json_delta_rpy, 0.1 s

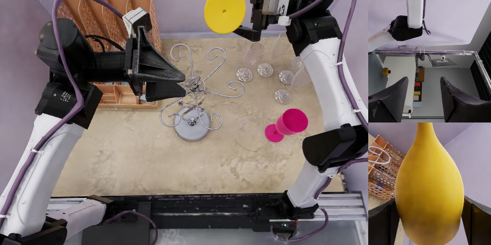R 489 -65 419, 0 100 0, 65 0 76, 81. L 260 43 469, 0 -100 0, 2 0 100, 46. Camera 74 32 801, 31 1 -95, -2 -100 -1

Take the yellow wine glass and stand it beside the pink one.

{"right": {"position": {"x": -12.8, "y": 0.4, "z": 5.5}, "rotation": {"roll": 0.1, "pitch": -4.1, "yaw": 0.5}, "grip": 0.44}, "left": {"position": {"x": 0.6, "y": -0.2, "z": -0.5}, "rotation": {"roll": 0.1, "pitch": 0.2, "yaw": -0.2}}}
